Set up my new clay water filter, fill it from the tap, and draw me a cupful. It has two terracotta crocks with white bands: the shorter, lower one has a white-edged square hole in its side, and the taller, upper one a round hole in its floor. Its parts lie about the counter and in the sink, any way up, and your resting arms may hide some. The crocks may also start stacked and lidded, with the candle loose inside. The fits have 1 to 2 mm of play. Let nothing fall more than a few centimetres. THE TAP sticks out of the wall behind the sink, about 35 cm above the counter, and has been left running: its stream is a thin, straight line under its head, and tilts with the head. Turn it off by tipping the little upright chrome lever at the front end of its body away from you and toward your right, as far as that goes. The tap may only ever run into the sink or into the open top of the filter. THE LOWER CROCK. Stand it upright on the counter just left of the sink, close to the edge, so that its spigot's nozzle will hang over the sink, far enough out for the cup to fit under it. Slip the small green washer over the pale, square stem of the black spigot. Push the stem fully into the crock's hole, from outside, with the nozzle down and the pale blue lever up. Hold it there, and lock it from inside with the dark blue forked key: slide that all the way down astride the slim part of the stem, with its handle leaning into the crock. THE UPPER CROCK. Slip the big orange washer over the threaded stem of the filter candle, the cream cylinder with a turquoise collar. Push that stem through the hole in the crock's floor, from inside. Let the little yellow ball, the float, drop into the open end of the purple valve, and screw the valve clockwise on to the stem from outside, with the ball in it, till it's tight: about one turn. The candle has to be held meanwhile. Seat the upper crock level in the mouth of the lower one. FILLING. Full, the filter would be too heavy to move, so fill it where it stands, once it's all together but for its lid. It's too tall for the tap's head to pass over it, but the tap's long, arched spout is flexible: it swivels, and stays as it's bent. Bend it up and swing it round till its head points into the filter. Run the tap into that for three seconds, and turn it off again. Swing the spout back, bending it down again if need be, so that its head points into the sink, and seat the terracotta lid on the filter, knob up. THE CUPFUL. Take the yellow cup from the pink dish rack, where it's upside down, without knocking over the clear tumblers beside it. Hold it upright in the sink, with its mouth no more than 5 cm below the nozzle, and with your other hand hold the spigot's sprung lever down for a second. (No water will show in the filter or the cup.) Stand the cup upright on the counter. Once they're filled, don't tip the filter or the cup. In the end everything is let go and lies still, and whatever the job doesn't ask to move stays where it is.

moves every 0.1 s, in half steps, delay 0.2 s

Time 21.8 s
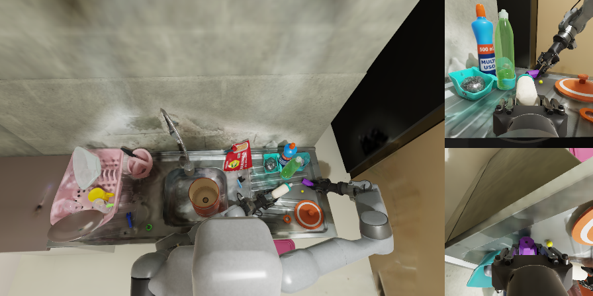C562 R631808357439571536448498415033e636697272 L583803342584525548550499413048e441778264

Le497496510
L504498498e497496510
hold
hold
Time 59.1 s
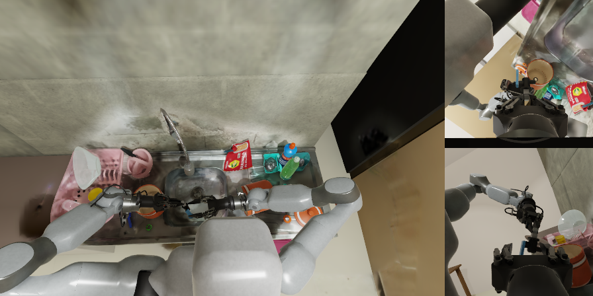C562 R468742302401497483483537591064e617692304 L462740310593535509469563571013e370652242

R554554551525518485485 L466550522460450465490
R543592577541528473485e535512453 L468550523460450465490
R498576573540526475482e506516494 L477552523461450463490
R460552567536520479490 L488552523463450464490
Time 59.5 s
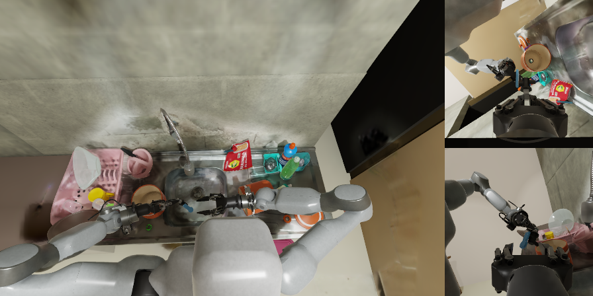C562 R477750309401506491493526596056e622691298 L456747316592516536470587538013e365663242

R445522530524508487494 L499548521465452465490
R452506506513502494500 L504542521467456469490
R474502494 L506530513477470477490
R490502494 L506520506486482485490
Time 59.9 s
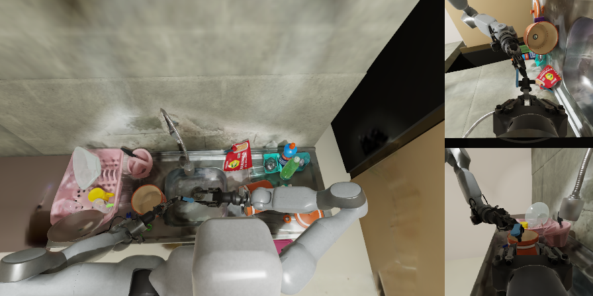C562 R471760321402519507508504600042e620692301 L453756323576506564487599506013e361675241

L501512503493490496490
L500508500
L498506499
L496506500
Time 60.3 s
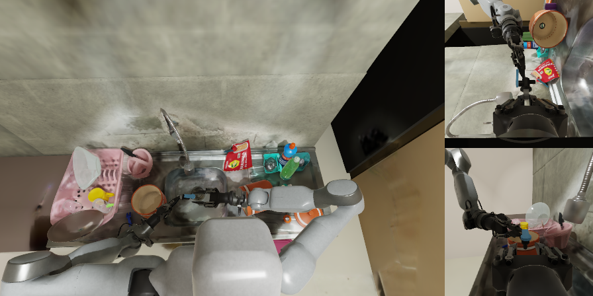C562 R469759321402519507508503600042e618693303 L454759324568505573496600496013e360682240

L496506500
L497506501
L497504501
hold
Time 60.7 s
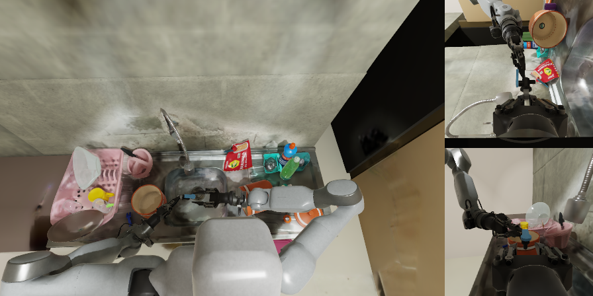C562 R468760320402520507508503600042e618693303 L454759324568506573496600496013e360682240

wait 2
R495502501
R487504502501498498500
R474506501
R463506504502496501500
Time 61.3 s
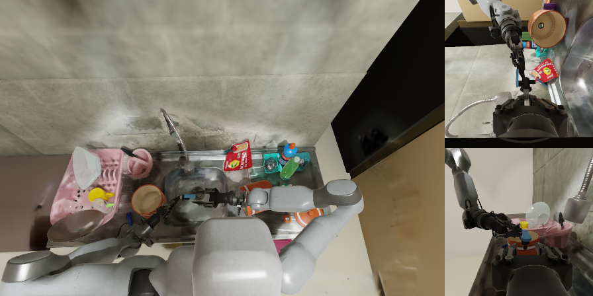C562 R468760321402520507507503600042e617693304 L454760324568506573495600496013e360682240

R459508499
R461508500
R472506497
R480504498
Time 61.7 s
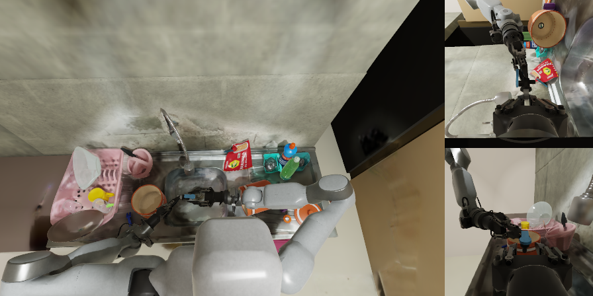C562 R461761321402520505506501600042e612694309 L454760324568506573495600496013e360682240

R491502499498502499467
R496500500498502499467
R498498499500500500477
R499498502500500500490
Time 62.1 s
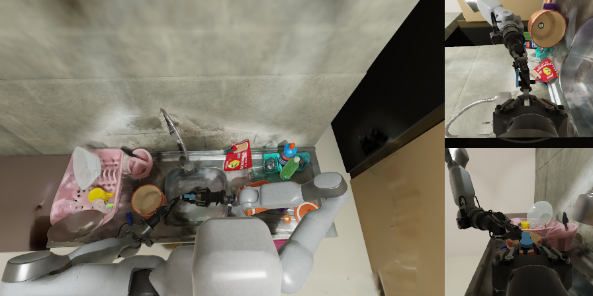C562 R458762321402520505506502600026e609695312 L454760324568506573495600496013e360682240

R500498500500500500490
R500498500500500500490
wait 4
L500500500500500500521
L500500500500500500521
L500500500500500500518
L500500500500500500505
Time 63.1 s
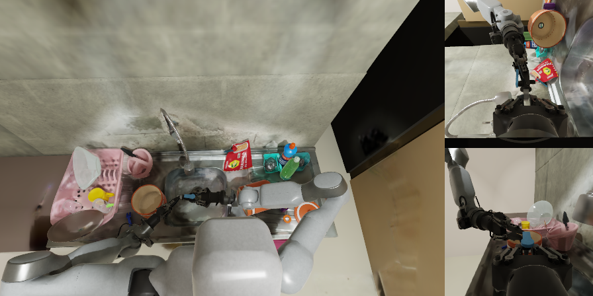C562 R458762321402521505506502600020e609695312 L454760324568506573495600496022e360682240

hold
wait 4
L493500491
L486500485
L470504468498502503500
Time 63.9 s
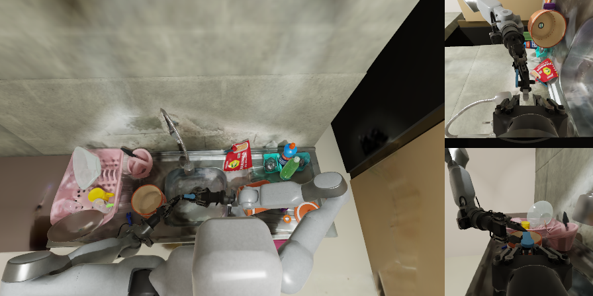C562 R458762321402520505506502600020e609695312 L453759324568506573495600496033e360681240

L457508456496504507500
R523500500 L447540452484512530500
R548502498 L443566452474522552500
R564504506 L441570455470526559506
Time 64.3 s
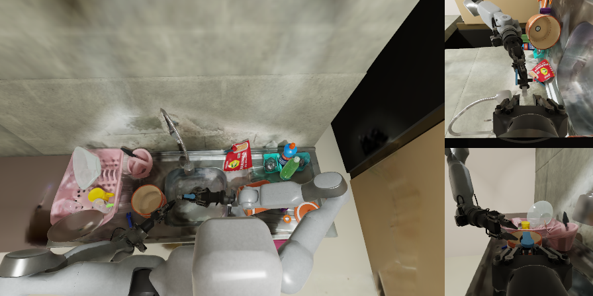C562 R459762321402520505506502600020e610695311 L447761317570512571489599493033e363671243

R567500512 L444566457470526559506
R544500512 L446564458471526560508
R518500509 L447564457472526558505
L447564459471526557505
